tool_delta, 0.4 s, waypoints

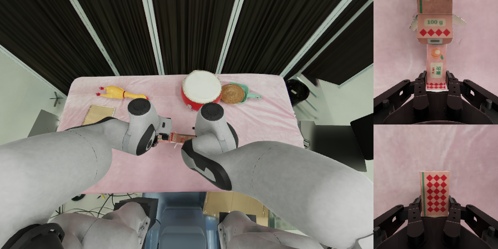R 79 755 213, 0 100 0, -9 0 -100, 44. L -143 761 231, 0 100 0, -10 0 -100, 35. Camera 857, 1 93 37, 100 -1 0

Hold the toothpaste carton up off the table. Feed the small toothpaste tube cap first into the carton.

R500500500500500500460 L502498498500500500465
